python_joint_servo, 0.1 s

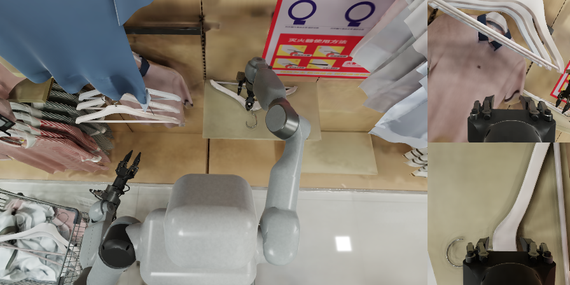R joints 33 78 -117 38 63 -23 -61, 662 -199 23, 0 0 -100, 98 -20 0, 64. L joints 101 -61 -47 -98 -56 -10 38, 381 329 70, 93 -36 0, -32 -83 45, 55. Camera -9 -47 1312, 34 2 -94, 2 -100 -1
right.servo_j([0.575, 1.369, -2.047, 0.666, 1.099, -0.395, -1.067])
right.gripper.move(0.064)
left.servo_j([1.759, -1.057, -0.815, -1.715, -0.982, -0.166, 0.659])
left.gripper.move(0.055)

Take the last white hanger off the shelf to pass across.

right.gripper.move(0.065)
left.servo_j([1.552, -1.076, -0.612, -1.622, -0.845, -0.293, 0.858])
